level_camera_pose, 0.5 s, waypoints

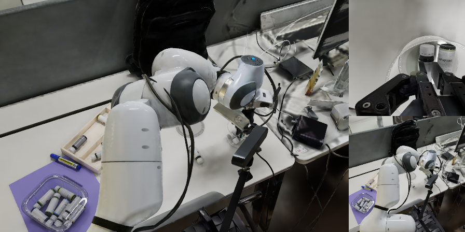R 259 958 764, 4 100 -5, -63 6 77, 11. Camera 1002, 0 75 66, 100 0 0
R565739441504600495437506577011

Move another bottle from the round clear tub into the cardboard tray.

R566740441503600495438506578021
